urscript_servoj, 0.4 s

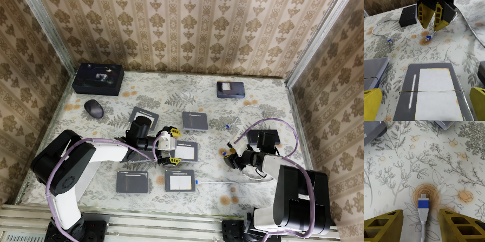R joints -13 85 28 -7 -37 -49, 287 -259 36, 46 52 -72, 74 -68 -2, 36. L joints -38 110 50 26 44 40, 296 -47 82, 8 -91 -41, -98 2 -22, 92. Camera -83 -50 884, 53 -1 -85, 0 -100 1
servoj([-0.2218, 1.4816, 0.4925, -0.1214, -0.6483, -0.8634]) # right
rq_move(155) # right
servoj([-0.6656, 1.9271, 0.8710, 0.4547, 0.7736, 0.7064]) # left
rq_move(4) # left

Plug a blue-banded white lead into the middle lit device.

servoj([-0.1939, 1.5511, 0.4724, 0.0085, -0.6319, -0.8320]) # right
rq_move(159) # right
servoj([-0.6636, 1.9738, 0.8714, 0.4497, 0.7738, 0.7064]) # left
rq_move(0) # left
